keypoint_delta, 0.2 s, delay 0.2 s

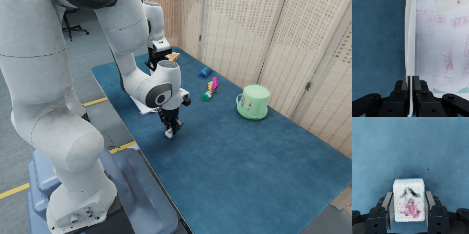R -28 659 626, 0 100 1, 71 0 -70, 30. L -98 545 927, 0 100 2, -86 1 -51, 3. Camera 692, -1 68 73, 100 1 0

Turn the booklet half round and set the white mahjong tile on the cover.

R500498500511500488489499509 L505500479501499508498500489
